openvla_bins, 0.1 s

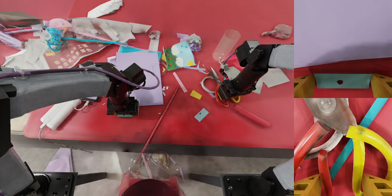R 346 -11 612, 0 45 89, 97 -21 10, 41. L -91 58 585, 0 45 89, 100 1 -1, 62. Camera 563, -1 -44 -90

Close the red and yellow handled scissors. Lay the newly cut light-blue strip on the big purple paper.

128 128 128 128 128 128 97 128 128 128 128 128 128 161
